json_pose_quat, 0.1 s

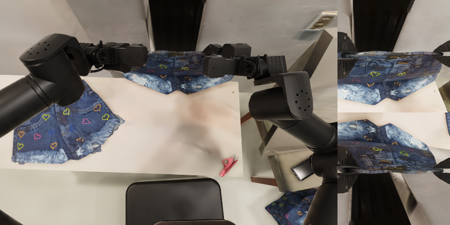R 584 -118 275, 55 34 -76, 81 -2 58, 9. L 594 99 273, 51 -41 -76, -81 7 -58, 9. Camera 215 27 913, 26 -1 -97, -4 -100 0
{"right": {"position": [0.584, -0.118, 0.275], "rotation": [0.093, 0.631, 0.694, 0.333], "gripper": 0.009}, "left": {"position": [0.594, 0.099, 0.273], "rotation": [0.071, -0.592, 0.726, -0.341], "gripper": 0.009}}

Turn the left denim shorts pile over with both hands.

{"right": {"position": [0.612, -0.119, 0.327], "rotation": [0.129, 0.608, 0.688, 0.374], "gripper": 0.000}, "left": {"position": [0.624, 0.096, 0.326], "rotation": [0.105, -0.570, 0.719, -0.384], "gripper": 0.000}}
